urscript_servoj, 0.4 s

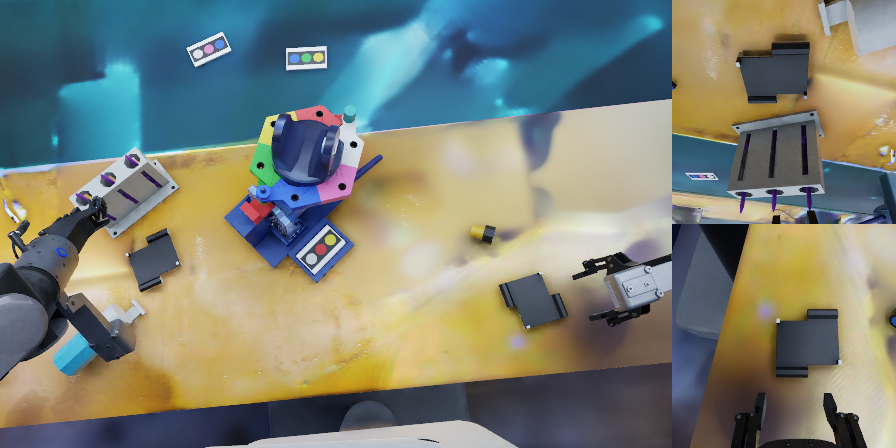R joints 91 98 -127 -101 16 -20 61, 211 -352 59, -10 49 -87, 98 18 -1, 55. L joints -88 94 115 -128 66 -8 -48, 393 364 153, 65 14 -75, -30 95 -8, 25. Camera 151 -13 854, 25 3 -97, -9 -99 -6
servoj([1.5930, 1.7065, -2.2117, -1.7618, 0.2844, -0.3571, 1.0694]) # right
rq_move(58) # right
servoj([-1.5405, 1.6382, 2.0061, -2.2347, 1.1593, -0.1457, -0.8423]) # left
rq_move(163) # left

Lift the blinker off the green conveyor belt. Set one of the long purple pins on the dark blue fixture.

servoj([1.5912, 1.7061, -2.2132, -1.7618, 0.2844, -0.3574, 1.0694]) # right
rq_move(53) # right
servoj([-1.5346, 1.6201, 2.0074, -2.2533, 1.2084, -0.1402, -0.9351]) # left
rq_move(162) # left
